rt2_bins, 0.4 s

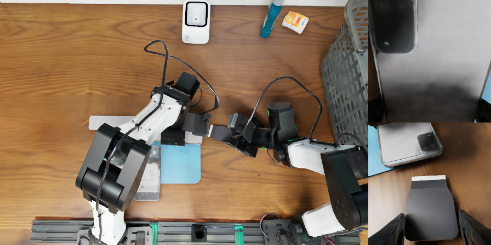R 283 -85 26, 31 72 -62, 92 -38 2, 46. L 307 76 23, 0 -1 -100, -99 12 0, 75. Camera 41 60 919, 31 -1 -95, -5 -100 0

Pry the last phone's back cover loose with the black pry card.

0 128 128 128 128 128 128 169 125 129 118 131 133 129 93
